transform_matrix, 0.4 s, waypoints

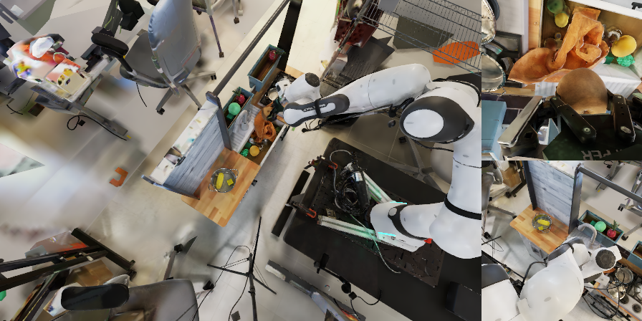R 707 -209 235, 36 12 -93, -22 97 4, 63. Camera 558 315 1152, 14 -22 -96, -85 -53 0
matrix: -0.907 -0.224 0.355 0.707 -0.194 0.974 0.119 -0.209 -0.373 0.039 -0.927 0.235; gripper: 0.063

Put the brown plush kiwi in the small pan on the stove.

matrix: -0.878 0.313 0.363 0.739 0.305 0.949 -0.081 -0.341 -0.370 0.040 -0.928 0.220; gripper: 0.023
